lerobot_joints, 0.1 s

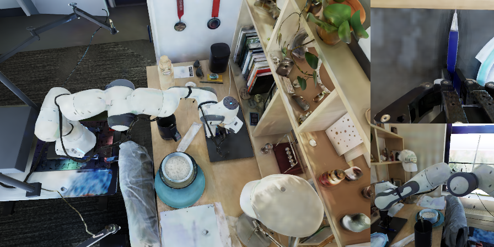R joints -7 62 10 -58 -8 120 -3, 779 -10 44, -1 4 -100, -6 100 4, 12. Camera 543 -564 1273, 3 46 -89, 100 -7 0
{"j1.pos": -7.1, "j2.pos": 62.3, "j3.pos": 9.7, "j4.pos": -58.0, "j5.pos": -8.2, "j6.pos": 119.7, "j7.pos": -3.2, "grip.pos": 14}

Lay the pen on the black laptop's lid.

{"j1.pos": -6.0, "j2.pos": 65.9, "j3.pos": 8.3, "j4.pos": -52.2, "j5.pos": -9.3, "j6.pos": 117.9, "j7.pos": -2.4, "grip.pos": 33}
